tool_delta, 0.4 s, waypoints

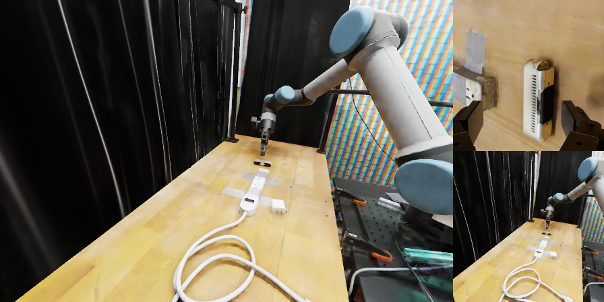R 192 357 838, -18 76 -63, 21 65 73, 62. Camera 423, 2 40 92, 100 -4 0

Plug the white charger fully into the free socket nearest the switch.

R500428466476501500515
